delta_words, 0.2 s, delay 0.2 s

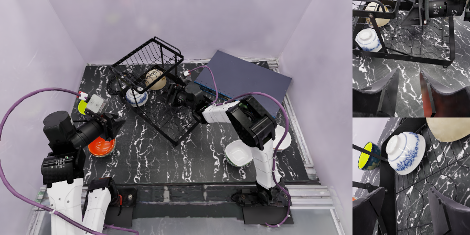R -79 743 556, -74 21 63, 57 70 44, 62. L -208 565 336, 54 27 80, 83 0 -56, 31. Camera 850, -2 86 51, 100 2 0

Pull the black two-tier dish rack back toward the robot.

R left 33 down 15 away 22 tipaway 2 tipleft 1 open 1 L right 0 close 1
